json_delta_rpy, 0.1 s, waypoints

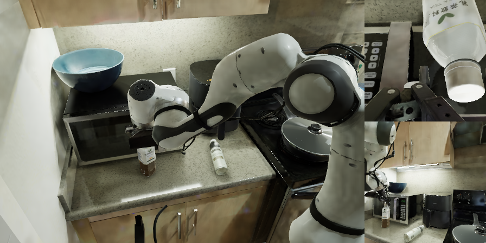R 567 383 151, 49 -1 -87, 1 100 0, 55. Camera -192 411 770, 79 -18 -59, -22 -97 0

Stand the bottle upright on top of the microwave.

{"arm": {"position": {"x": -1.1, "y": 3.0, "z": -1.5}, "rotation": {"roll": 0.2, "pitch": 0.1, "yaw": 0.3}, "grip": 0.06}}
